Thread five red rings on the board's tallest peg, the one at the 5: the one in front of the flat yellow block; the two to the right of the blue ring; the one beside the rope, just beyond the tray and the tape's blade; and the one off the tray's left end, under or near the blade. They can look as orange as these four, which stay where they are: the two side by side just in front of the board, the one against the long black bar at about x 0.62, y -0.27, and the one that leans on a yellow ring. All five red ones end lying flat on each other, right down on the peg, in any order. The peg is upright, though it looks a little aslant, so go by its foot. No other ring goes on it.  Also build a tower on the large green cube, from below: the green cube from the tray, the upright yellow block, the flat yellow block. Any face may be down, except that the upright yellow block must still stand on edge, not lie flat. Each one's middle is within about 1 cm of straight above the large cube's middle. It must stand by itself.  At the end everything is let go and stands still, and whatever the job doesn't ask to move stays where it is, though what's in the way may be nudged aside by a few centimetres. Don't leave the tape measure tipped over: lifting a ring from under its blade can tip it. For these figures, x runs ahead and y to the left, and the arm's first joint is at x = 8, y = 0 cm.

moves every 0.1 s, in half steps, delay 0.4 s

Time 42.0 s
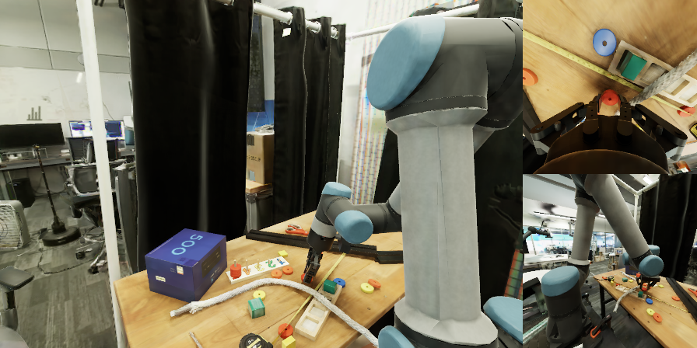C514 R533634425474597504480499402033

R500462502
R500470502
R500482504
R500492504
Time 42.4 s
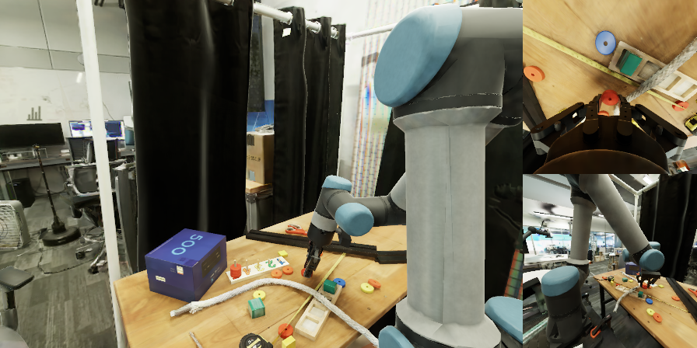C514 R533629425474597504480499402033

R500496504
R500496502
R500496502
hold
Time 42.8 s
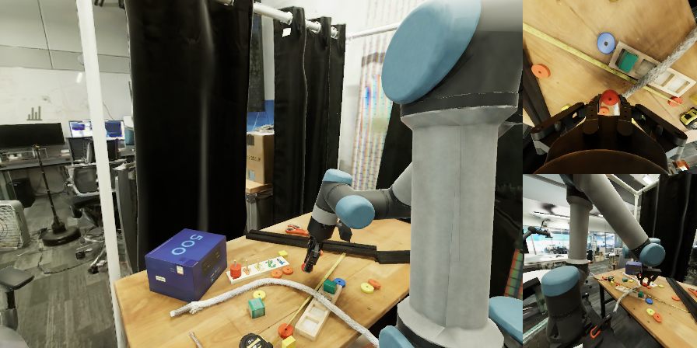C514 R533625425474597504480499402033

hold
R479496511500498500490
R422488533500492500490
R344482551500482500490
R276480550500476500490
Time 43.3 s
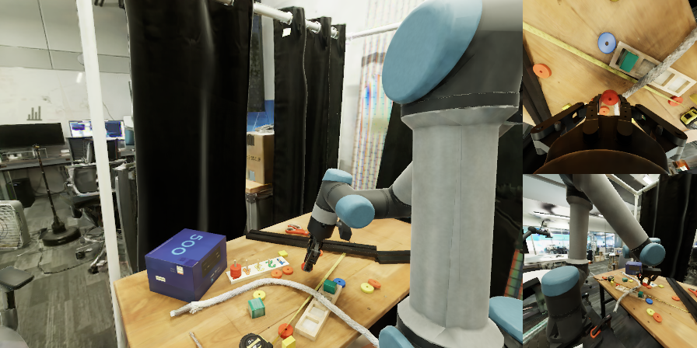C514 R533625425474597505480499402033

R244486528498474500490
R260492501498478500490
R328500486498484500490
R418504488500492500490
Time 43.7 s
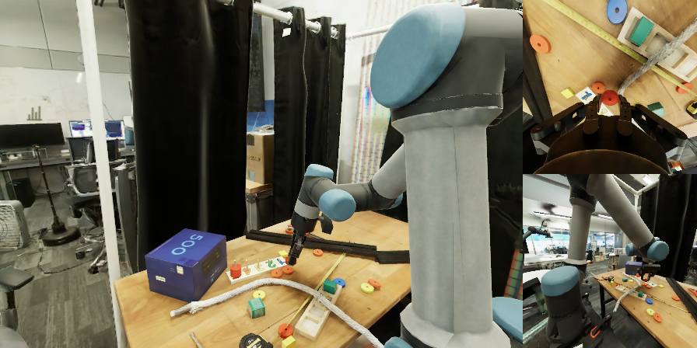C514 R510622433474596503489500401033

R480506495
R500506498
R500506496
R500506498
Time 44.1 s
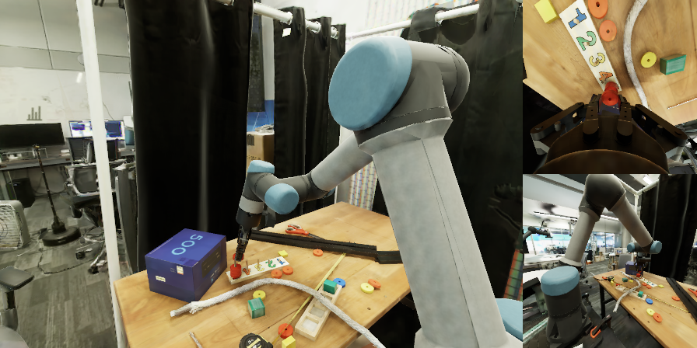C514 R477620433473596500500500400033

R500504498
hold
hold
hold
R500506498
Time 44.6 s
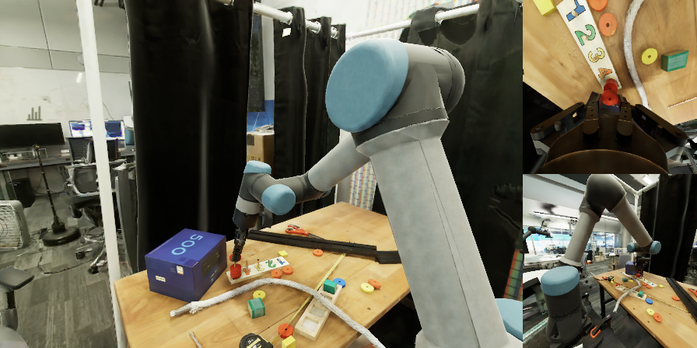C514 R477621433474596499500499400033

R500518498
R498522498
R498516500
R500506500
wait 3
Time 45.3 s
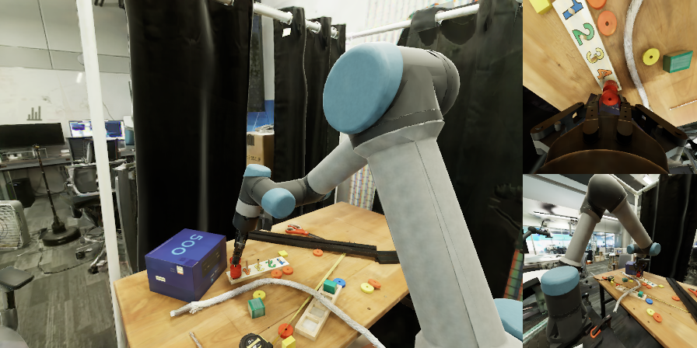C514 R477623432474596499500499400033

R500508500
R500516500
R500520500
R500518500
R500514500
R502508500
hold
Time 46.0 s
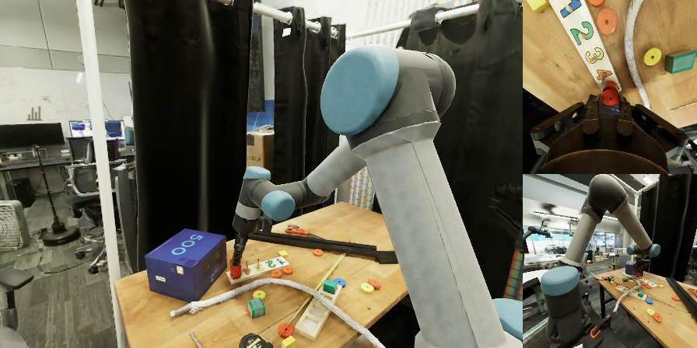C514 R477626432474596499500499400033

hold
hold
R500500500500500500514
R500500500500500500508
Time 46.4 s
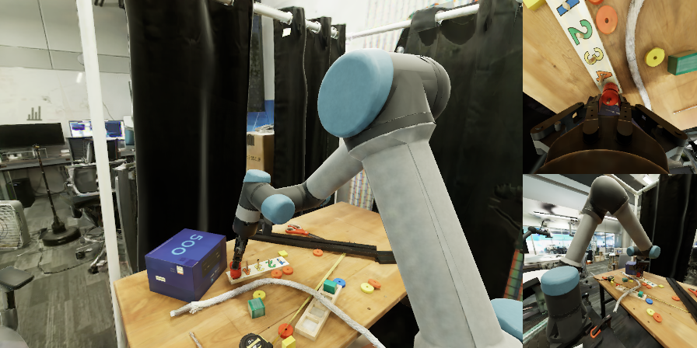C514 R477627432474596499500499400033

R500488500500500500508
R500476500
R500466500
R498462502
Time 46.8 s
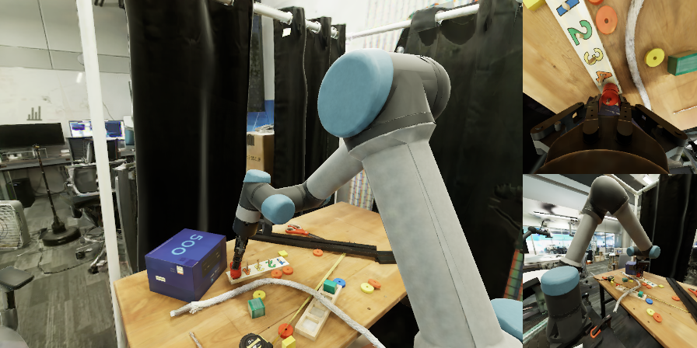C514 R477627432474596499500499400040

R498470504
R498480504
R498490504
R498490504
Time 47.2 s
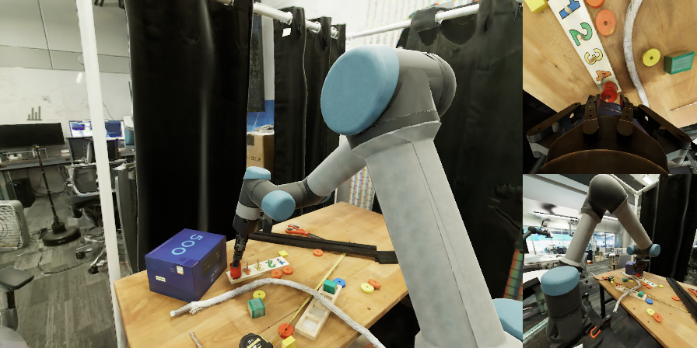C514 R477624432474597499500499400041

R498490504
R498490504
R498494502
hold
R506498492500504500500
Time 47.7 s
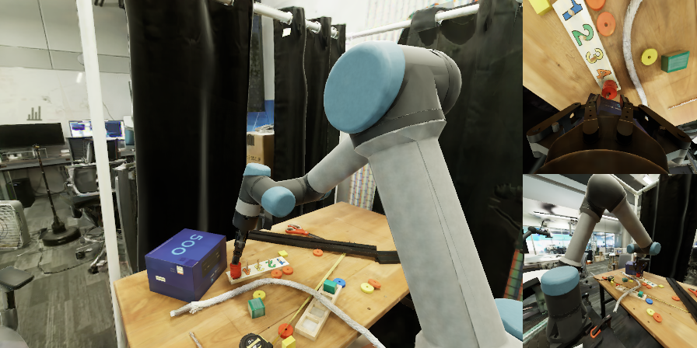C514 R477622432474597499500499400041

R526500467500512498500
R555504430500522498500
R581510396500532498500
R600516372500538500500
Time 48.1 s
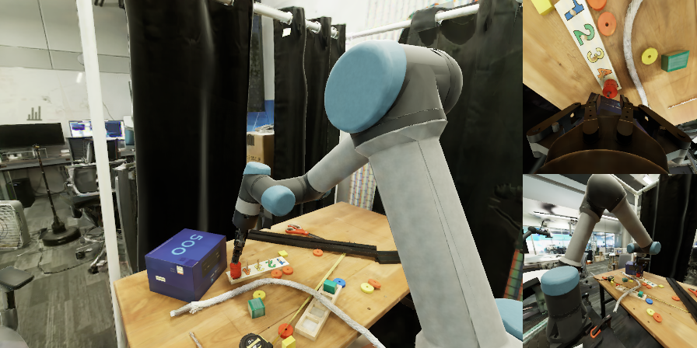C514 R477621432474596499500499400041

R609522359500542500500
R609526355500542500500
R598526362500540500500
R581522388500532502500
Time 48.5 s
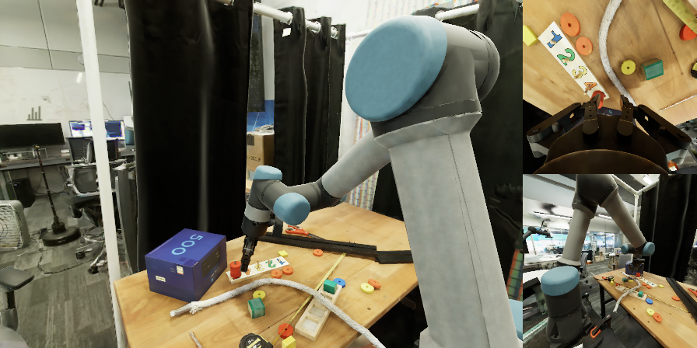C514 R489622416475597504482499402041

R553516426500520502500
R526510467500510500500
R506506490
R502504496
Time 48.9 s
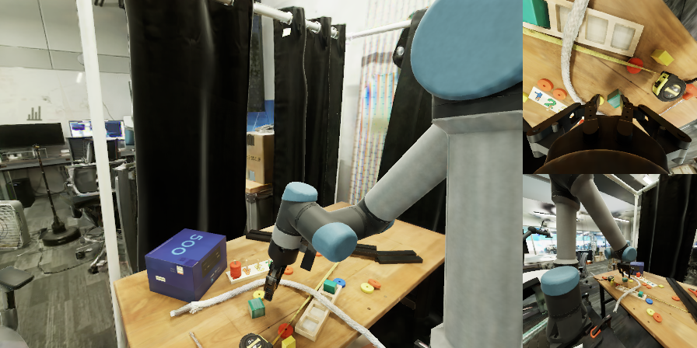C514 R507627392476597510459499409041

R502502496
R502502498
hold
hold
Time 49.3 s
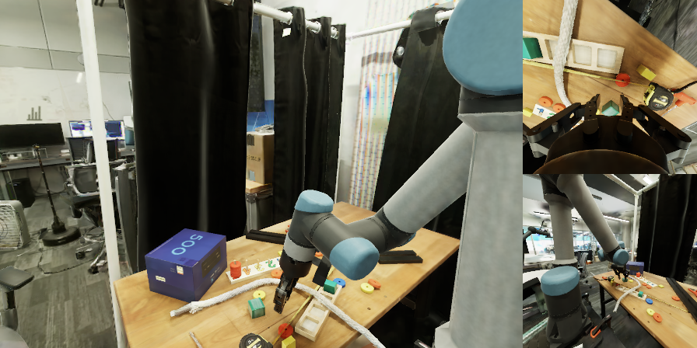C514 R510627388477597512455500411041

hold
R502520500
R506556500
R510570500
R508548500
R504514500
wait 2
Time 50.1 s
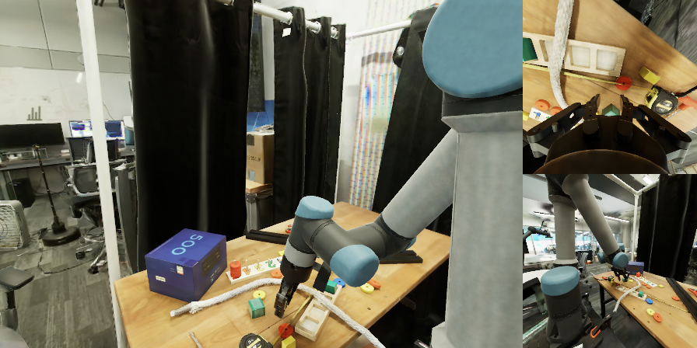C514 R511635388477597511455500411041

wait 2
R491502518
R472502553
R463500568
R476500545
R491500514
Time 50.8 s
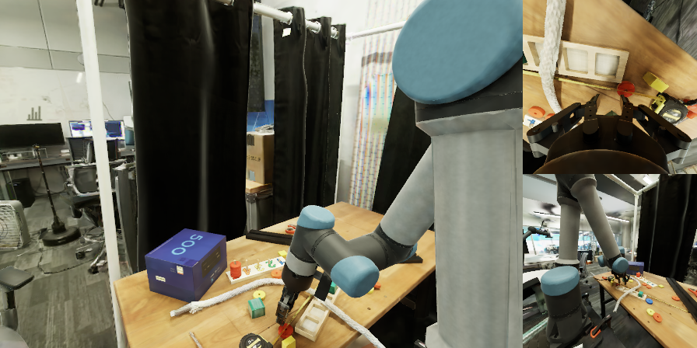C514 R511637388477597511455500411041

hold
hold
hold
R501488482
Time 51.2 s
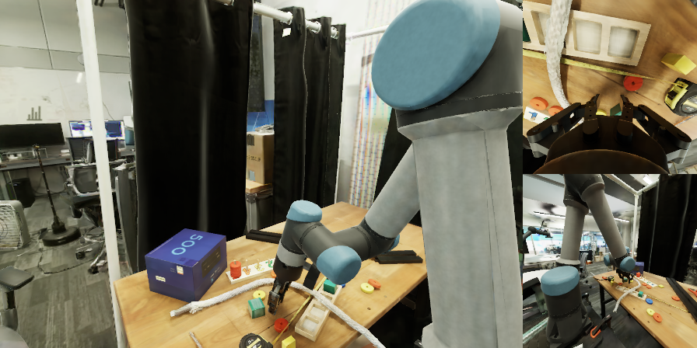C514 R507637397477597511455499411041

R509468444
R513460429
R508472452
R503492484
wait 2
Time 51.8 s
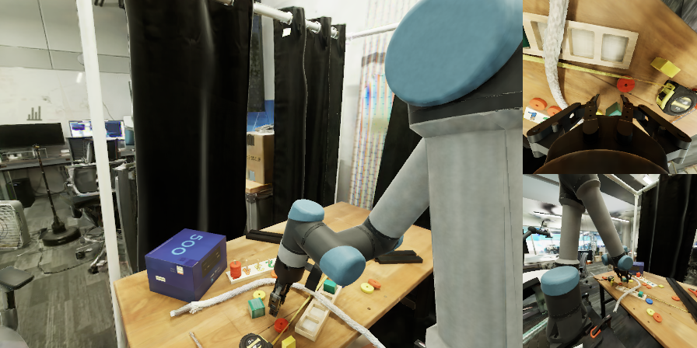C514 R508633389477597511455499411041

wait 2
R500494500
R500482500
R500478500
R500484502
R498494502
R498496504
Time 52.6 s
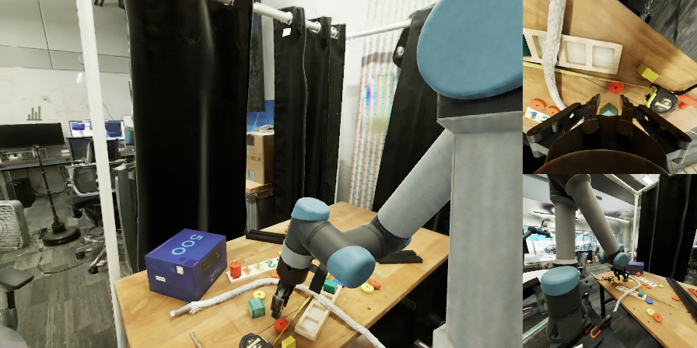C514 R509631387477597511455499411041

R498496504
R498496504
R498496504
hold
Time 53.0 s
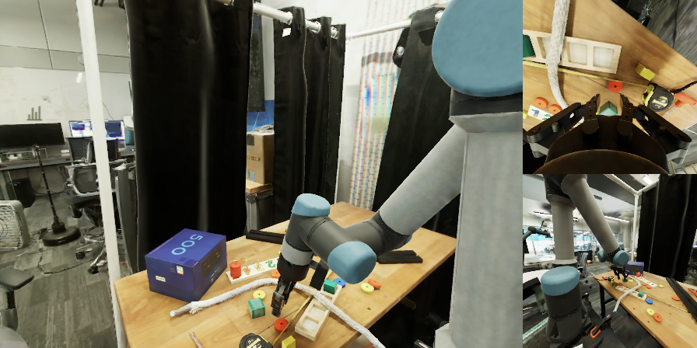C514 R509629387477597511455499411041

hold
R500498492500504500500
R501494478500514500500
R503492472500518500500
R503494480500512500500
R502500492
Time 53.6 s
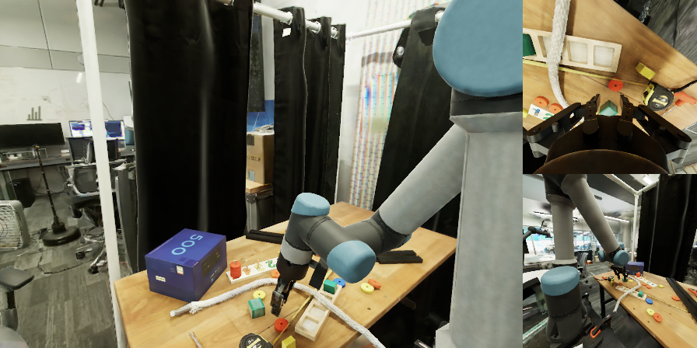C514 R509629387477597511454499411041

R500502496
R500502496
R500502496
R502502496
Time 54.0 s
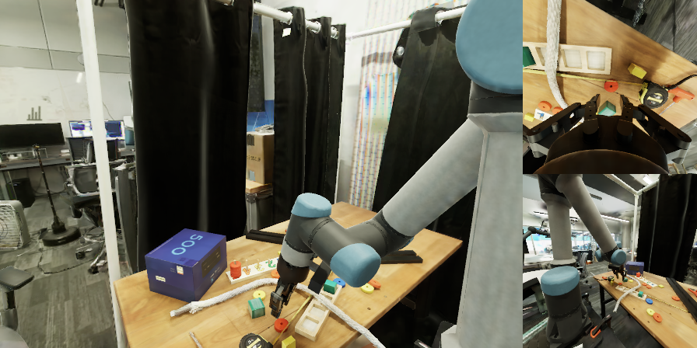C514 R509627384478597513448500415041

R500502498
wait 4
R500522502
R500564502
R502580498
R502554496
R502516498
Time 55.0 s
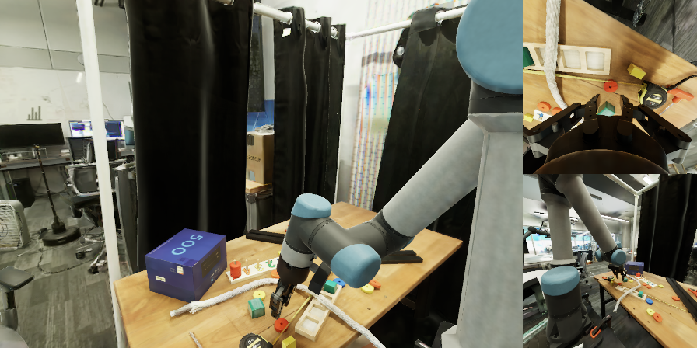C514 R509628384478597513448500415041

hold
hold
hold
hold
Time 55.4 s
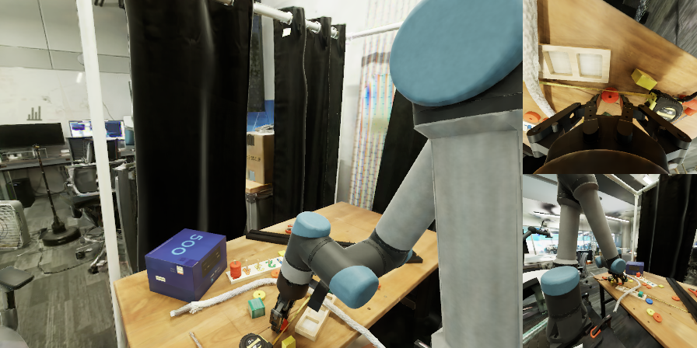C514 R509638384478597513448500415041

R500502498500502500484
R500500500500502500484
R500500500500500500484
R502494498500500500492
R502498500500500500492
R502496500500500500492
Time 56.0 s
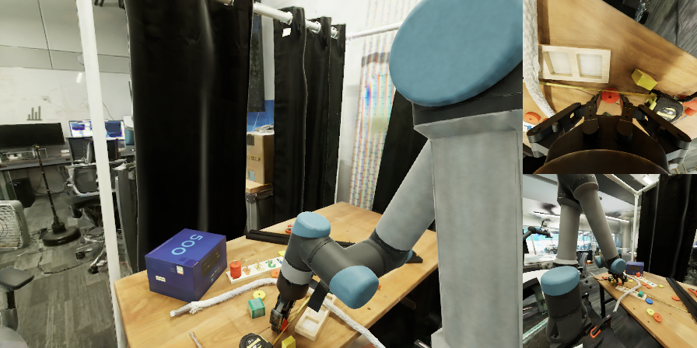C514 R509638384478597513447500415033

R492500510
R483498517
R483498515
R492498508
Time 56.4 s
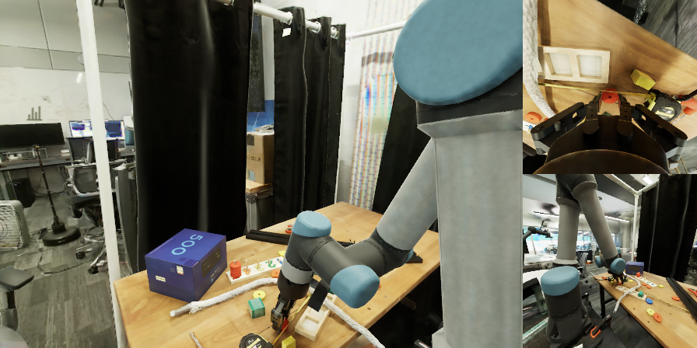C514 R509638383478597513447499415033

R498498502
R498484502
R498472502
R498464504
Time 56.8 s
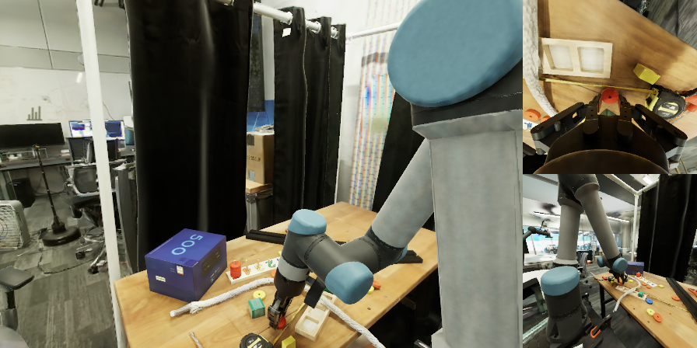C514 R507638385478597513447499415033

R498464504
R498472504
R498470504
R498470504
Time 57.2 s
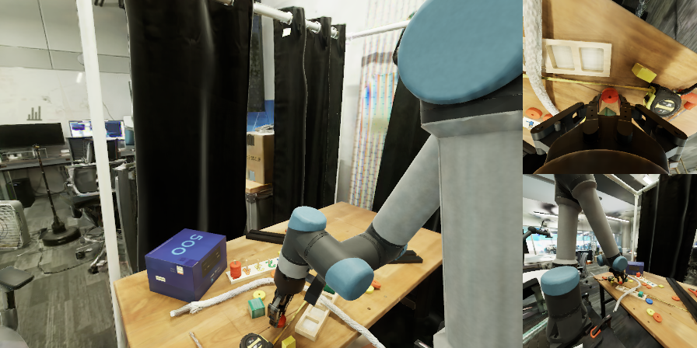C514 R507634385478597513447499415033

R498462504
R498462504
R498470504
R498482506
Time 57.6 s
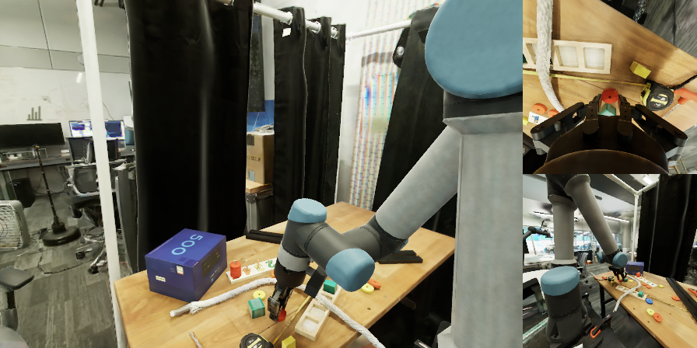C514 R507630385478597512447499415033

R498492504
R498494504
R498496504
R498496504
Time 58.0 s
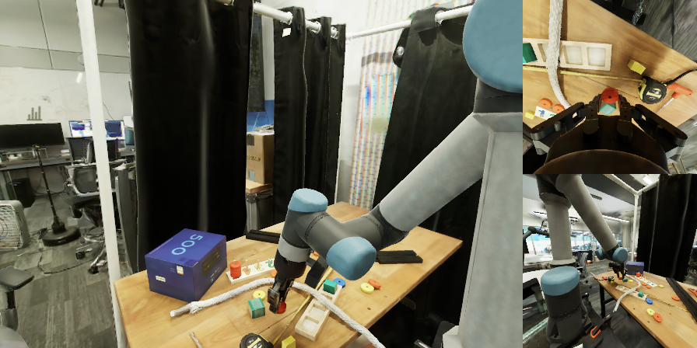C514 R507625385478597513447499415033

R498496504
R498496502
hold
R491496512
R472492543500498502490
R444484584500494500490
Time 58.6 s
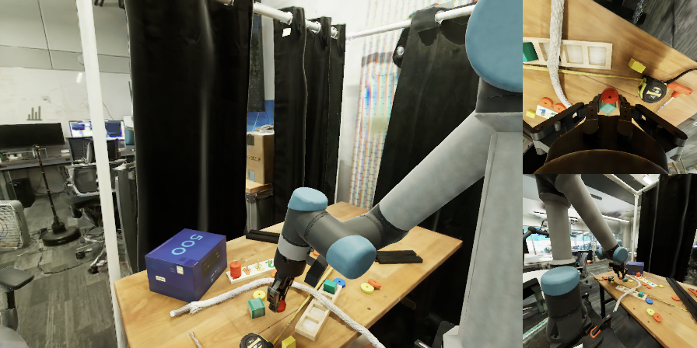C514 R507625385478597513447499415033

R420482621500492500490
R405482642500490500490
R399488650500490500490
R401494646498488500490
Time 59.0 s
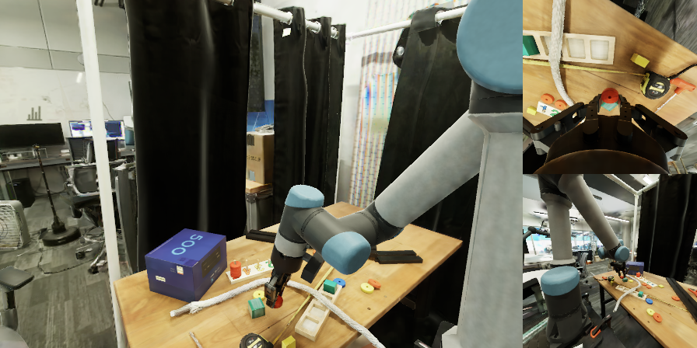C514 R503623392477596513448499414033

R412502630498490500490
R431506603498492500490
R457508564
R481506527
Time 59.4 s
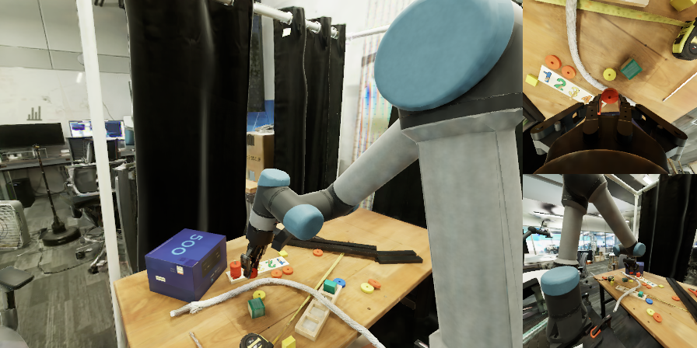C514 R485620419476596512454500411033

R496506504
R500506498
R500506498
R500506498
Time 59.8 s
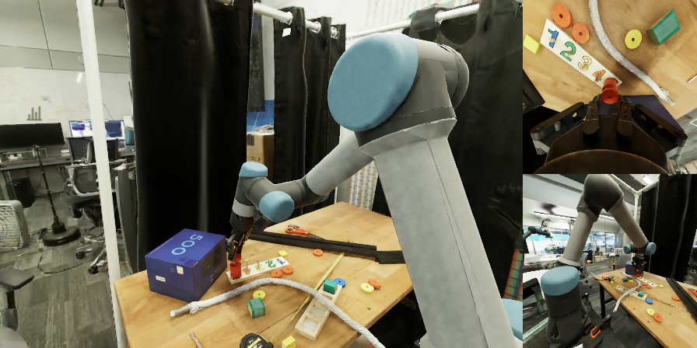C514 R476620433476596511457499410033

R500504498
R500504498
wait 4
R500506498
R500518498
R500522500
R500516500
R500504500
hold
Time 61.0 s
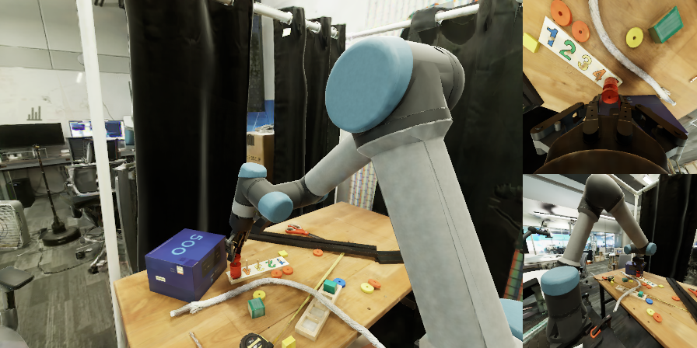C514 R476621433476597510457499410033

hold
hold
R500504500
R500506500
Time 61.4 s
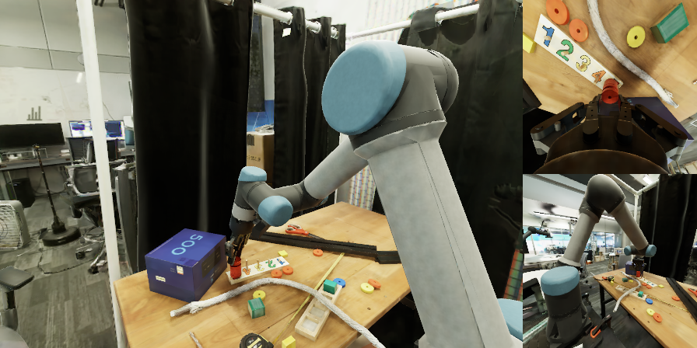C514 R476623433476597510457499410033

R500508500
R500506500
hold
R500502500500498500514
R500500500500498500508
R500488500500500500508
R502476500
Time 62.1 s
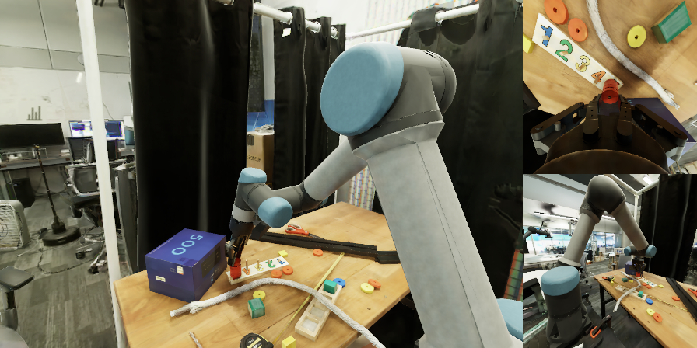C514 R476625433476597510457499410033

R500474500
R500484502
R498492504
R500492504
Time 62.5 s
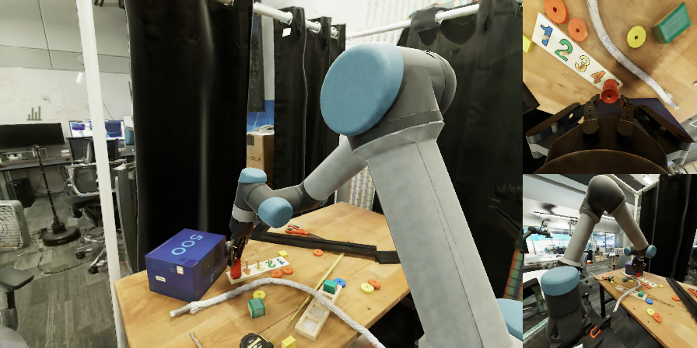C514 R476623433476597510457499410041

R500492504
R500492504
R500494504
R500496502
hold
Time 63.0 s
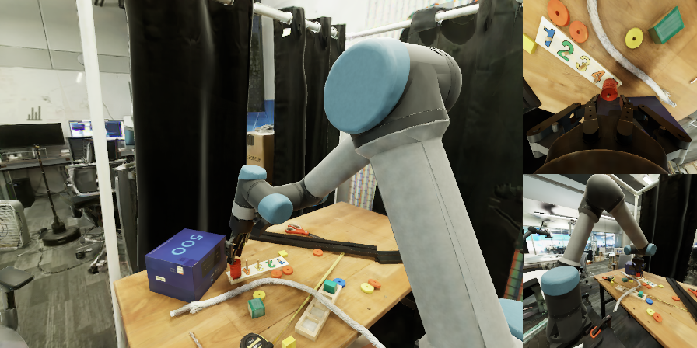C514 R476622432476597510457499410041

R520496503
R576496507500504500500
R650496507500508500500
R713498494500512500500
R744502469500514500500
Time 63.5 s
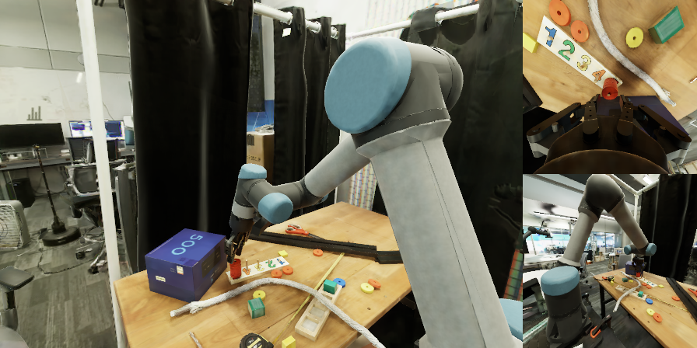C514 R476621433476597510457499410041

R745512441500516500500
R722520416500516500500
R680526406500514500500
R630524412500510500500
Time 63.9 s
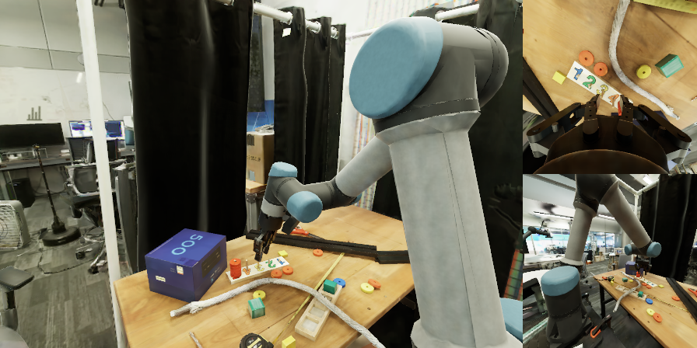C514 R509621432477597511452499412041

R577520439500506500500
R533510469
R508504492
hold
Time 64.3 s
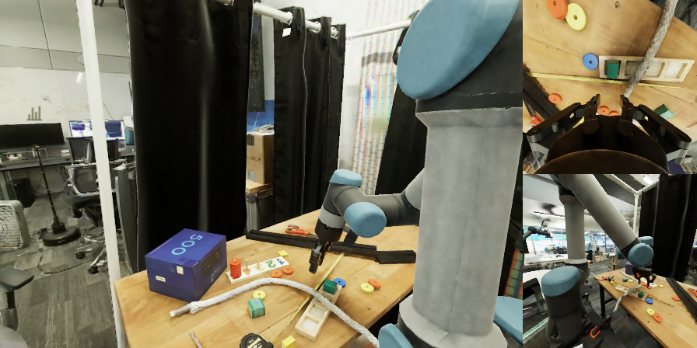C514 R545625417478597514444499417041

R498504498
R498504498
R498502498
R500502496
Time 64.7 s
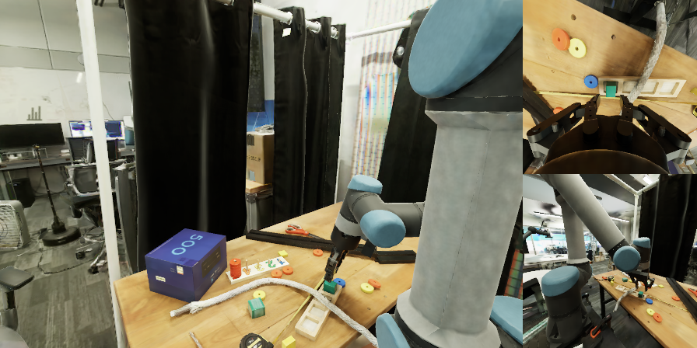C514 R549626413479597514443499418041

hold
hold
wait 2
R500518500
R500548500500496500500
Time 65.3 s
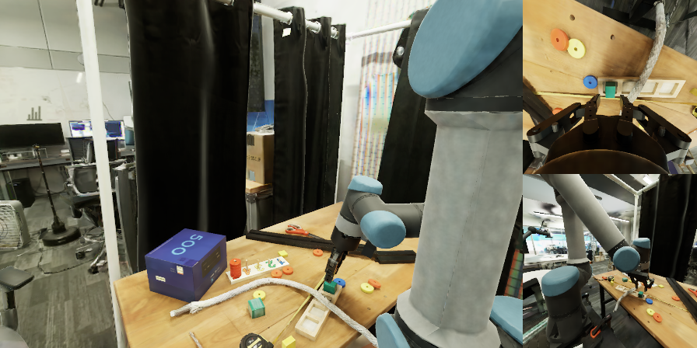C514 R549626413478597514443499418041

R500562498500494500500
R500542496
R502514496
hold
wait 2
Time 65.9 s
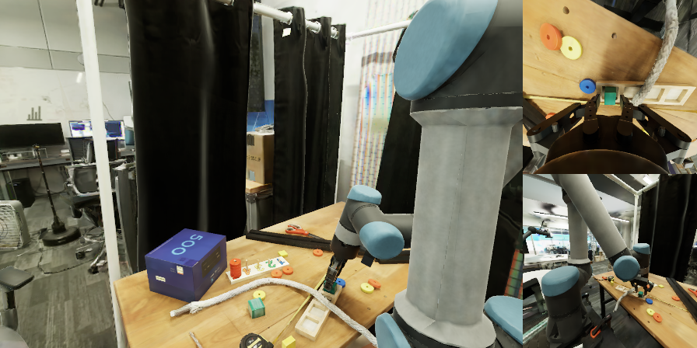C514 R549634413478597514445499416041

hold
R500500500500500500473
R500500500500500500473
R500500500500500500473
R500500500500500500487
R500500500500500500492
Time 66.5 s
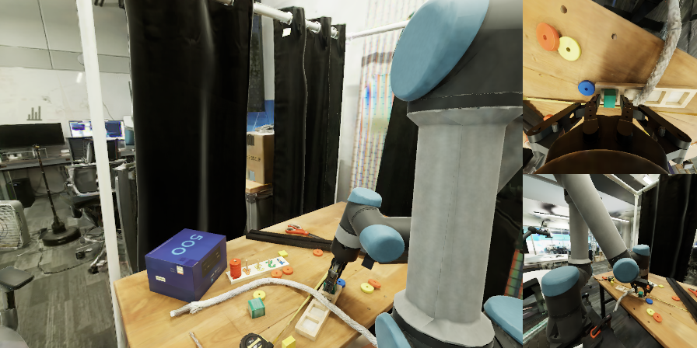C514 R549634413478597513445499416041

R500500500500500500492
R500488500500500500492
R500476500
R500466502
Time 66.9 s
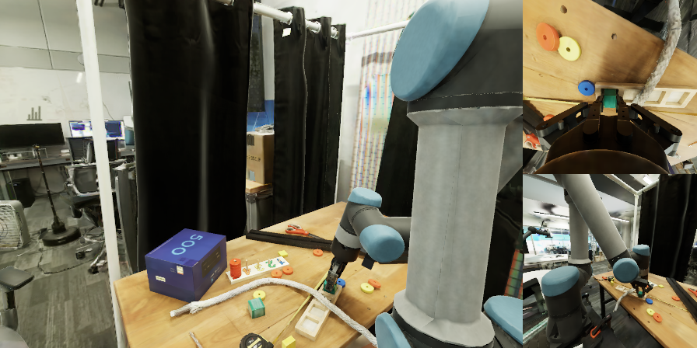C514 R549634413478597513445499416022

R500464504
R500464504
R500464504
R500464504
R500472506
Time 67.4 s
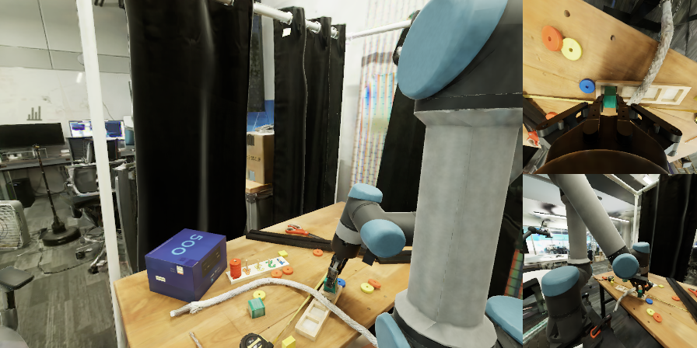C514 R549630412478597513445499416022

R500482506
R500492506
R500496504
R500496504
